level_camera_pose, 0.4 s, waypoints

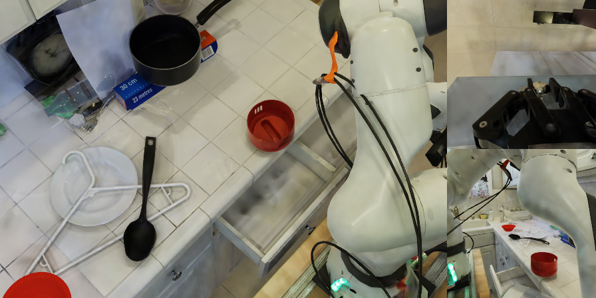R 472 1212 675, -20 97 11, -65 -5 -75, 32. Camera 1077, 0 87 49, 100 0 0
R618803419480597511435495425032

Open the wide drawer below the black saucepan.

R620803417482598508435494424000
